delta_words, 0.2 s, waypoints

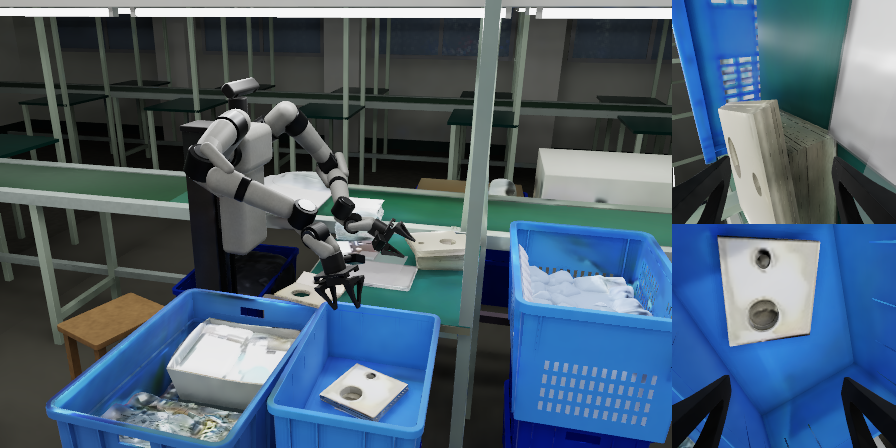R 24 697 1322, 29 94 -20, 77 -35 -53, 70. L 229 729 1775, 84 49 -20, -48 87 12, 65. Camera 812, 0 34 94, 100 0 0

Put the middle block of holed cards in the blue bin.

R right 0 close 1 L right 15 down 3 near 4 tipaway 0 open 1
